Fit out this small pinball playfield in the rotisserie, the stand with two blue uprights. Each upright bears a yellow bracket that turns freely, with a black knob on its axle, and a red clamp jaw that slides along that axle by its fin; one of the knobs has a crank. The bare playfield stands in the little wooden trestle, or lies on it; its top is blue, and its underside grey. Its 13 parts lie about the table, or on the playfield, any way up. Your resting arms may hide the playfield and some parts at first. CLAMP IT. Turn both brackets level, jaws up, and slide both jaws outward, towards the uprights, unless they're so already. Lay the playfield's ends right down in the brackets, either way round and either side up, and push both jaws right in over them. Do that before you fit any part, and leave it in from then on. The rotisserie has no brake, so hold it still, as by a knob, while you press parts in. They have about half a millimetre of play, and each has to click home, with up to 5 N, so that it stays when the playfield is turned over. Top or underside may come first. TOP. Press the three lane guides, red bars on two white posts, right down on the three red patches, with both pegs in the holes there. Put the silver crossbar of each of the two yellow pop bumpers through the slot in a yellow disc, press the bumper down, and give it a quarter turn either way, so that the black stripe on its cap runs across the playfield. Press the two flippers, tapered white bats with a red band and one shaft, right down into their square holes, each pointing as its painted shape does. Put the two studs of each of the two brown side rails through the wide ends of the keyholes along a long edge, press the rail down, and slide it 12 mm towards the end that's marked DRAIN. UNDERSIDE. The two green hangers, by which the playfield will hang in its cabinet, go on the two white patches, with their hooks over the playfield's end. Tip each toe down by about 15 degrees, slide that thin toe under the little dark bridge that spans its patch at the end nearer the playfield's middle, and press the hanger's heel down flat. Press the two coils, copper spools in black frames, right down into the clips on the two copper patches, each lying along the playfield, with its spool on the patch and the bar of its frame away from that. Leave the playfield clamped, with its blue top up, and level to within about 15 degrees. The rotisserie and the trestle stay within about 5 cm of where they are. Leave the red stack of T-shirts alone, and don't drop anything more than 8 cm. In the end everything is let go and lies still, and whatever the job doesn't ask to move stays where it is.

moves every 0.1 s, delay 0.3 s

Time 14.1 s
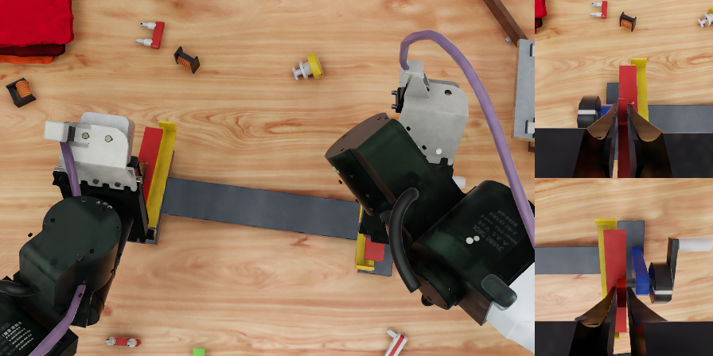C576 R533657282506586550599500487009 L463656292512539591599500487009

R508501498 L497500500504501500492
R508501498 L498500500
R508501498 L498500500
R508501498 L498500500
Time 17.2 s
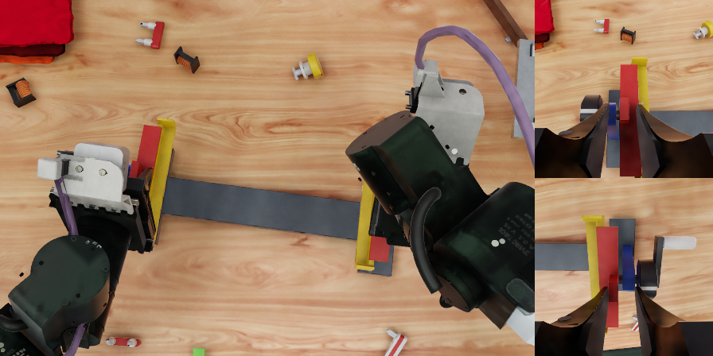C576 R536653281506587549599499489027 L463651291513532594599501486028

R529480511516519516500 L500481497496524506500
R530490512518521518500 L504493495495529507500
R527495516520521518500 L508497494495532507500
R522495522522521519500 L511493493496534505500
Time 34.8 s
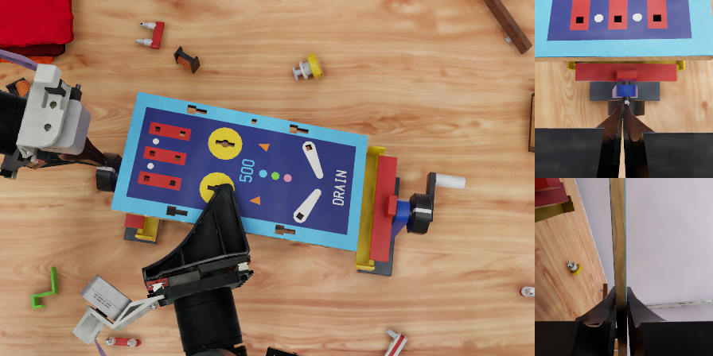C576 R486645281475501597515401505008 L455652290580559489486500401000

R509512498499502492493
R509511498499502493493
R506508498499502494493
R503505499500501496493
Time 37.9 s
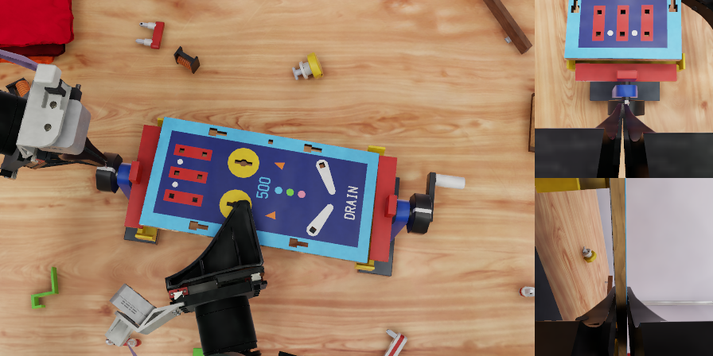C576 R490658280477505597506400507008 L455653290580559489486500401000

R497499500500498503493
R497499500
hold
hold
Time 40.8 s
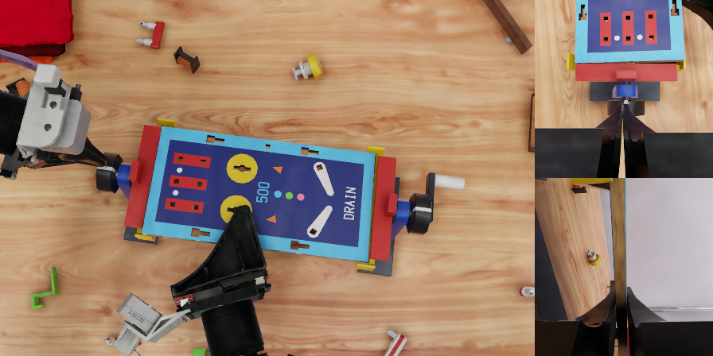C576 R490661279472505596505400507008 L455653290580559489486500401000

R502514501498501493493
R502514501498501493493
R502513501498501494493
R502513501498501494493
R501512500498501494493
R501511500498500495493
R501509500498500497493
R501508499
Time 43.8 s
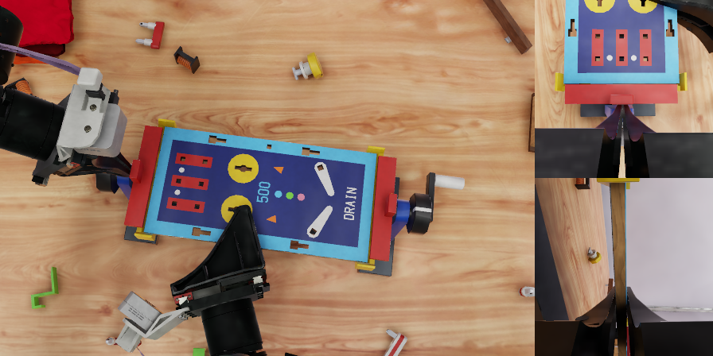C576 R490662279474506596501400507008 L462656289579559485487493401000

R501506499 L514500502503501498500
R501506499 L515500501503501498500
R501506499 L512499502503500498500
R501506499 L509497503503500498500
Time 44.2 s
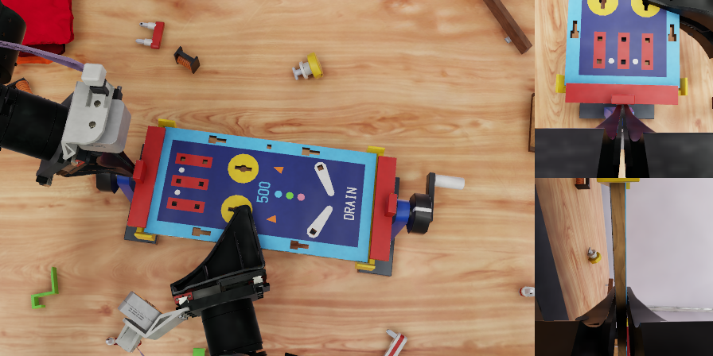C576 R490662279474506596501400507008 L464657289579559485487492401000

R501507499 L507495503503500498500
R501507499 L507494503504500498500
R501506499 L507494503504500498500
R501506499 L507494503504500498500
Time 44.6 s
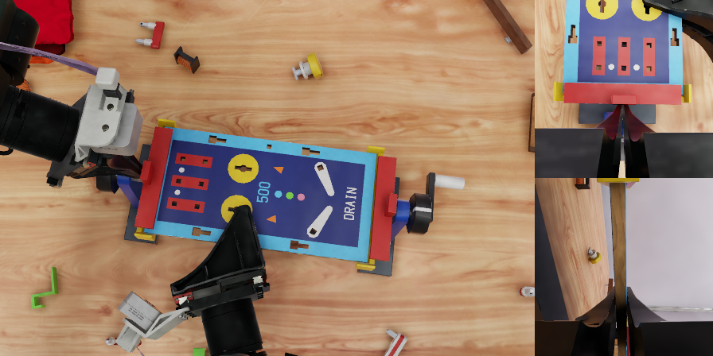C576 R490662279474506596501400507008 L465658288579559485488492401000

R501506499 L507494502503501498500
R501506499 L506494502503501497500
R501506499 L506494502503501497500
R501507499 L506494502503501497500
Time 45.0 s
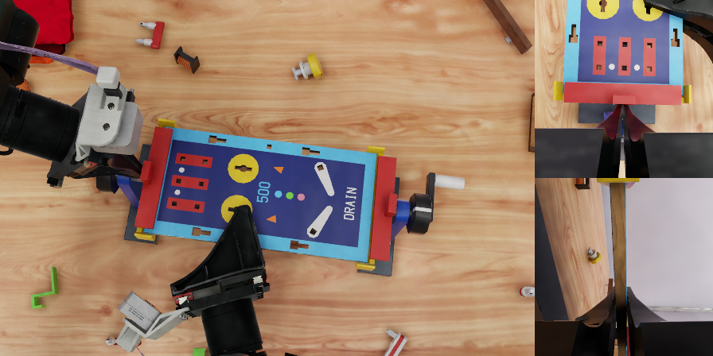C576 R490662279474506596501400507008 L465658288579560486489491401000

R501506499 L506494502503501497500
R501507499 L506494502503501497500
R501506499 L506495502502501496500
R501506499 L506494502502501496500
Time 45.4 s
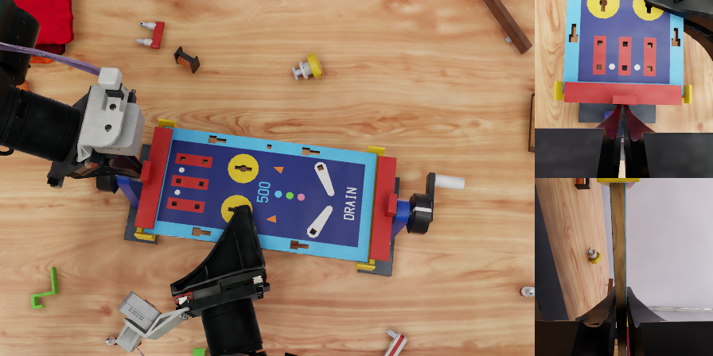C576 R490662279474506596501400507008 L465658289578561486488492401000

R501507499 L506494502502501496500
R501506499 L506494501502501496500
R501506499 L506495502502501496500
R501507499 L506495502502501496500
R501506499 L506495501501501496500
R501503500 L506494502502501496500
R500500500500500500493 L506495501502501496500
R500500500500500500540 L506495501502501496500
R500500500500500500540 L506495501501501496500
R500499500500500500540 L506494501501501496500
R499488500502500505511 L506494501501501496500
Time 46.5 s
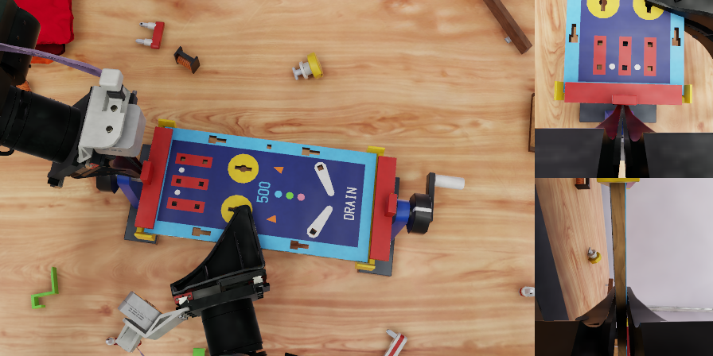C576 R490664279474508596498400508028 L465658289578561486488493401000

R498482501503500508507 L506494502501501496500
R498482501503500508500 L506494502501501496500
R498482501503500508500 L505494501501501496500
R499483500502500507500 L506495501501501496500
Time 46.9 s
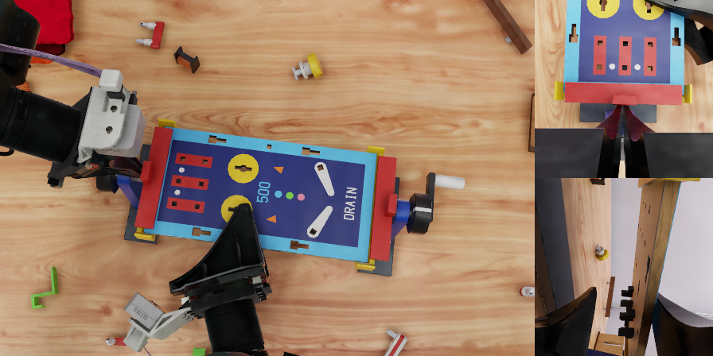C576 R490667279474511596494401509054 L465658289578561486488493401000

R499485500502500505500 L506495501501501496500
R502487491501500503500 L506495501501501496500
R505491482 L506495501501501496500
R507495473 L505495501501501496500
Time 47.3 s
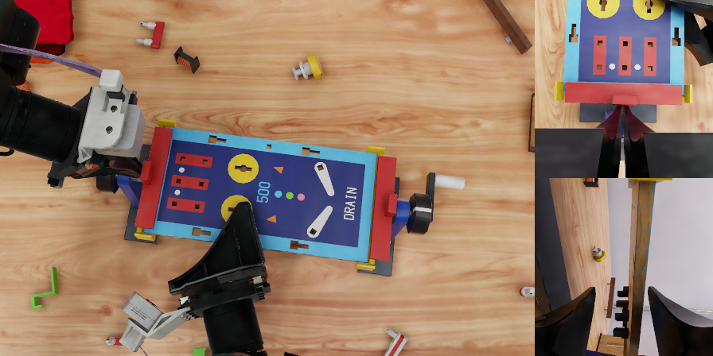C576 R490663279474508596500400508054 L465658289578561486488493401000

R509495469 L506495501501501496500
R512496469499502497500 L506495501501501496500
R515498470499503496500 L505495501501501496500
R518487471498504496500 L505495502501501496500
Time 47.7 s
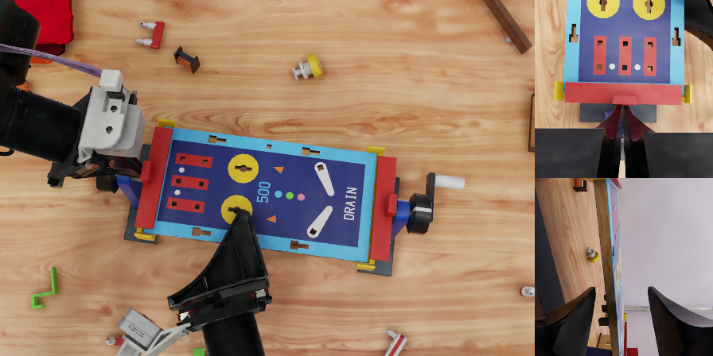C576 R490658272470505595504400507054 L465658289578561486488493401000

R519476471496503496500 L506495501501501496500
R523468484491502498500 L506495501501501496500
R528467496486500500500 L505495502501501496500
R531488506480498499500 L505495501501501496500
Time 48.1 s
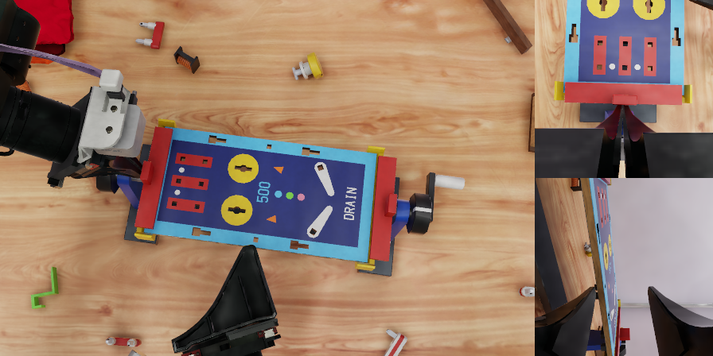C576 R492652263470505595505400507054 L465658289578561486488493401000

R529509510477495498500 L506494501501501496500
R525523511474492497500 L506495501501501496500
R523528510472490498500 L506495501501501496500
R522526508471489500460 L506495501501501496500
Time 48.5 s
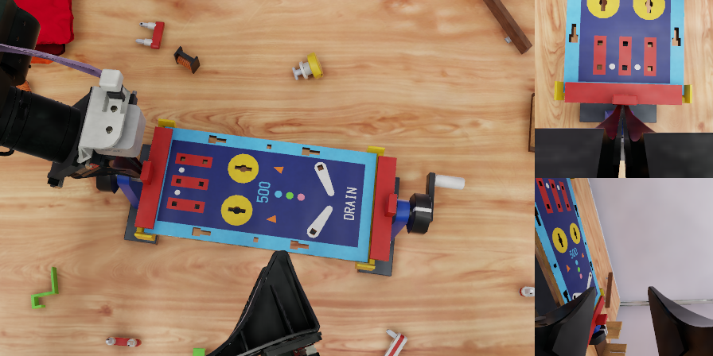C576 R501636263466513593519404520054 L465658289578561486488493401000

R522524506471489502460 L505495501501501496500
R521523504470489503460 L505495501501501496500
R519522503470488503483 L505495501501501496500
R518520502469487504489 L506495501501501496500
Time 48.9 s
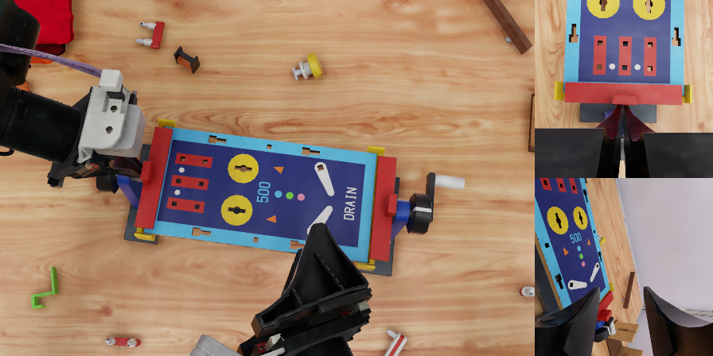C576 R511637269457532585523413544014 L465658289578561486488493401000

R516516500470487506500 L506495501501501496500
R515513499469486508500 L505495501501501496500
R514513497469485508500 L505495501501501496500
R513512496468485509500 L505495501501501496500
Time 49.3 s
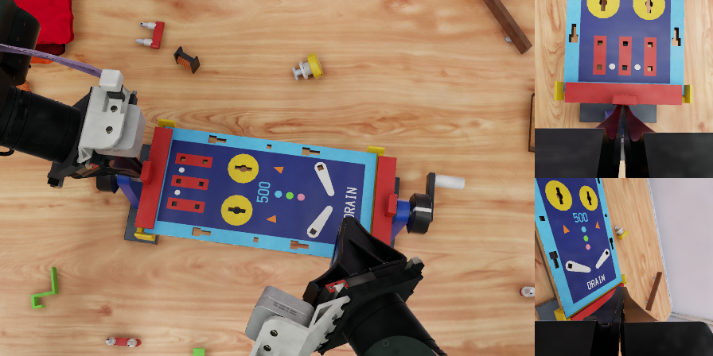C576 R520639273450547573526428564000 L465658289578561486488493401000

R511511494468484510500 L506495501501501496500
R510510492469482510500 L506495501501501496500
R510510492469481511500 L505495501501501496500
R510510491468481511500 L505495501501501496500
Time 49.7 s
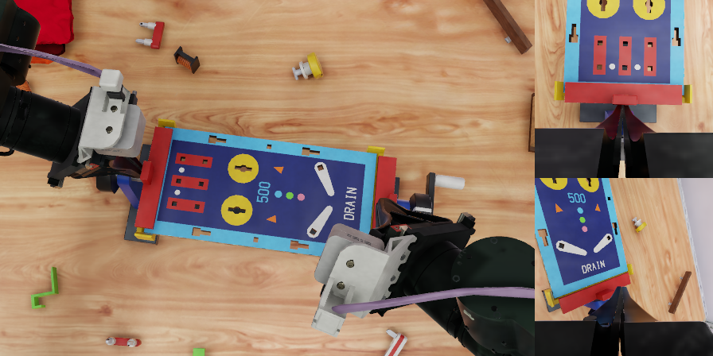C576 R527639277442555560530446579000 L465658289578561486488493401000

R510508491468481512500 L506495501501501496500
R510509490469481514500 L506495501501501496500
R511511489469482515500 L505495501501501496500
R506519485474484513500 L505495501501501496500
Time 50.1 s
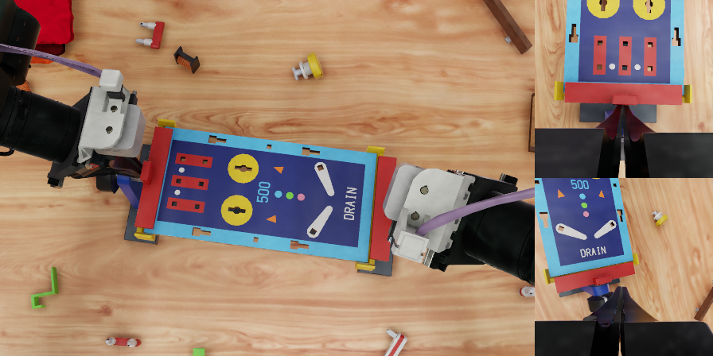C576 R535639281433561541528469591000 L465658289578561486488493401000

R499522482479487511500 L506495501501501496500
R494522480485489509500 L506495501501501496500
R494518483488492508500 L505495501501501496500
R495519486488494507500 L505495501501501496500
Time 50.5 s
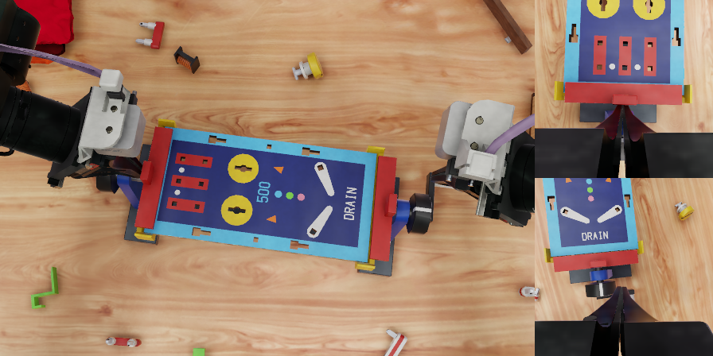C576 R541644284425562522521491597000 L465658289578561486488493401000

R497522486487495506500 L506495501501501496500
R497522486487496506500 L505495501501501496500
R497521486488496505500 L506495501501501496500
R497520487488497505500 L506495501501501496500
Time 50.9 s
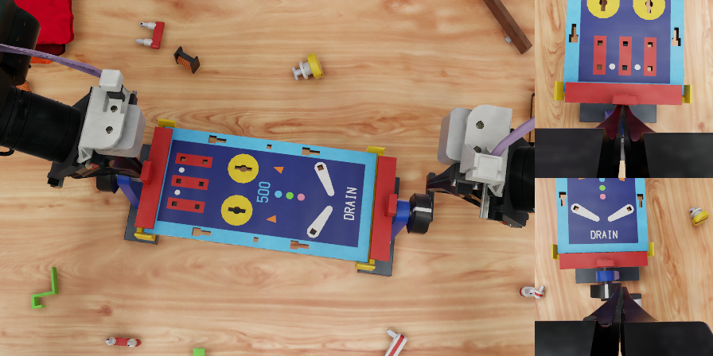C576 R540646283422560517516493598000 L465658289578561486488493401000

R497519488488497505500 L505495501501501496500
R497516488489498506500 L506495501501501496500
R497513489490498505500 L506494501501501496500
R496510489490498505500 L505495501501501496500
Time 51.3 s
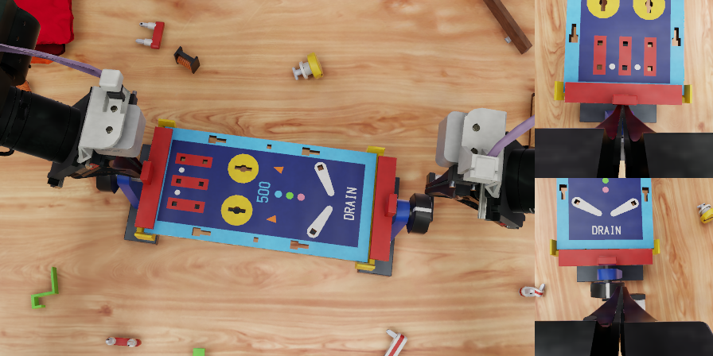C576 R541650282422561514515496599000 L465658289578561486488493401000

R495508490491498505500 L505495501501501496500
R495508490491498505500 L506495501501501496500
R495508490491498505500 L506495501501501496500
R496508490492498505500 L506495501501501496500
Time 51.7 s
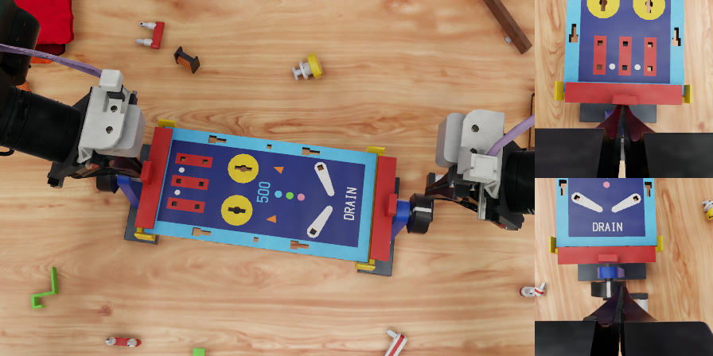C576 R541651282422561514515497599000 L465658289578561486488493401000

R498506490493499503500 L505495501501501496500
R499503492495499502500 L505495501501501496500
R499500495 L506495501501501496500
R500500497 L506495502501501496500
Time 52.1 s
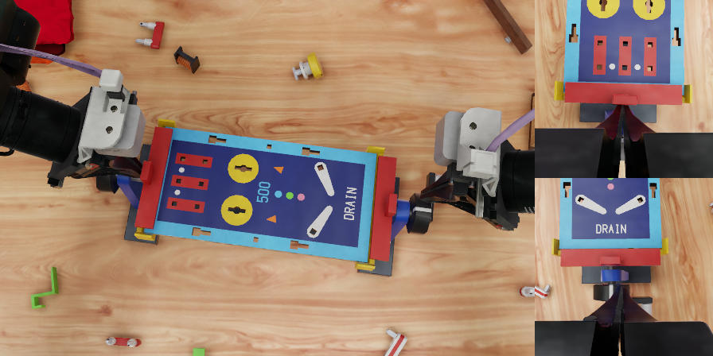C576 R540652281419558509513503599000 L465658289578561486488493401000

L505495501501501496500
L505495501501501496500
R501499502 L505494501501501496500
R500499502 L506495501501501496500
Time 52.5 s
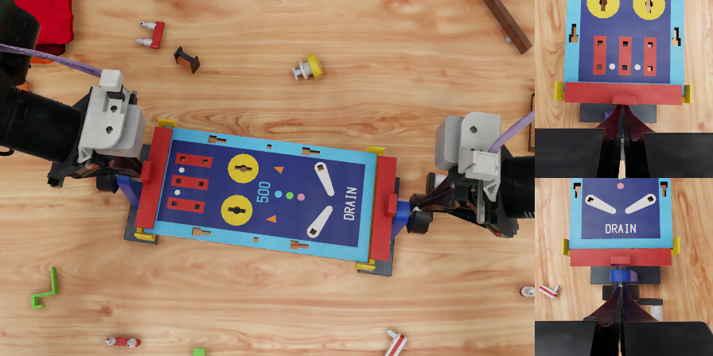C576 R540653279419558507513506599000 L465658289578561486488493401000

R500499502 L506495501501501496500
R500499502 L505495501501501496500
R500499502 L505495501501501496500
R500499502 L506495501501501496500
R500499502 L506495501501501496500
R496503503 L506495501501501496500
R491507504 L505495501501501496500
R487510504 L505495501501501496500
R485513503500501500500 L506495501501501496500
R485513501 L506494501501501496500
R487510503 L506495501501501496500
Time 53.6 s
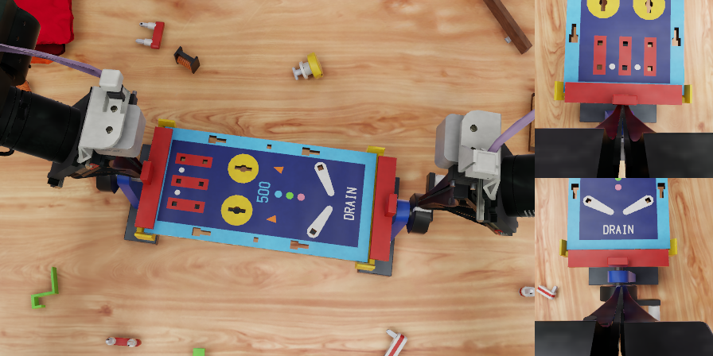C576 R539653280418557508513504599000 L465658289578561486488493401000

R488507504 L505495501501501496500
R489506504 L506495501501501496500
R490507503 L506495501501501496500
R490506503 L506494501501501496500
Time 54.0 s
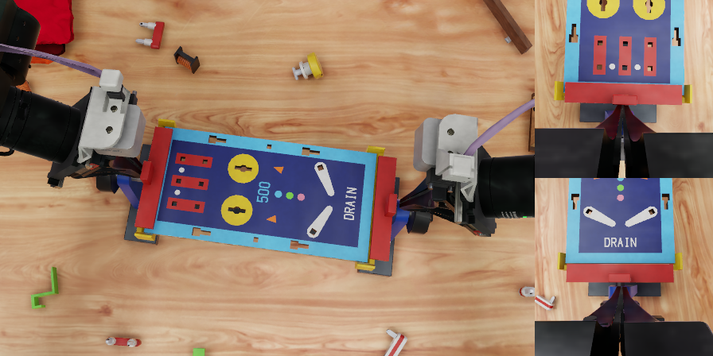C576 R534655280417556507512505599000 L465658289578561486488493401000

R492506503 L505494501501501496500
R492506503 L505495501501501496500
R491506503 L506495501501501496500
R492506503 L506495501501501496500
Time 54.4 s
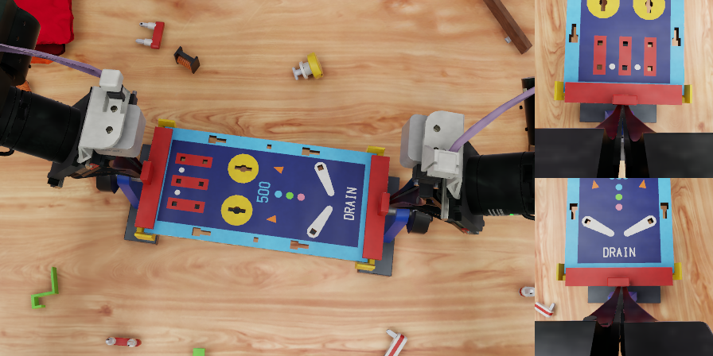C576 R532655281418556508513505599000 L465658289578561486488493401000

R493506502 L505495501501501496500
R493505502 L505495501501501496500
R493505502 L506495501501501496500
R493505502 L506495501501501496500
